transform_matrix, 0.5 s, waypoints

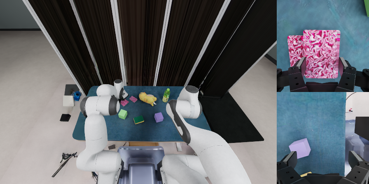R 333 -259 311, 3 0 -100, -100 0 -3, 85. L 623 239 44, -1 0 -100, -79 61 1, 53. Camera -86 13 1097, 63 3 -77, 5 -100 0
right matrix: -0.004 -1.000 0.028 0.333 -1.000 0.004 0.002 -0.259 -0.003 -0.028 -1.000 0.311; gripper: 0.085
left matrix: -0.609 -0.793 -0.010 0.623 -0.793 0.609 0.003 0.239 0.003 0.010 -1.000 0.044; gripper: 0.053

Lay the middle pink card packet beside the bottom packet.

left matrix: -0.608 -0.794 -0.001 0.594 -0.794 0.608 0.000 0.251 0.000 0.001 -1.000 0.031; gripper: 0.013
